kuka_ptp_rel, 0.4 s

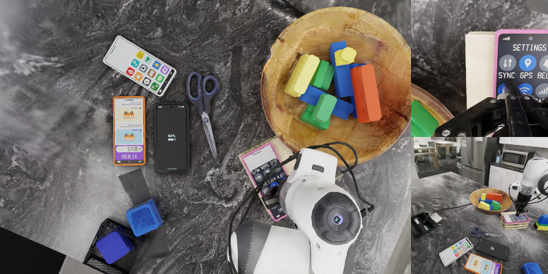R joints 16 -15 -16 -146 -5 133 -39, 434 3 83, 1 0 -100, -67 74 0, 0. Camera 499 204 972, -1 -1 -100, 25 -97 0

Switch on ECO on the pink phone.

PTP_REL {A1 1.27, A2 1.34, A3 0.24, A4 2.83, A5 0.62, A6 -1.51, A7 0.94}
